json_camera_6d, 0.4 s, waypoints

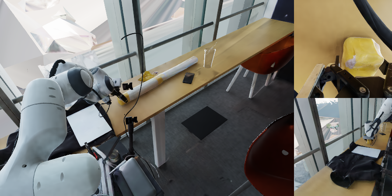R -171 10 1285, 39 49 78, -65 -45 61, 76. Camera 863, -7 -75 -66
{"arm": {"position": [-0.171, 0.010, 1.285], "rotation": [-0.648, 0.748, -0.144, -0.654, -0.449, 0.609], "gripper": 0.076}}

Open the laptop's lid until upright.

{"arm": {"position": [-0.170, 0.009, 1.285], "rotation": [-0.657, 0.741, -0.139, -0.649, -0.462, 0.605], "gripper": 0.088}}
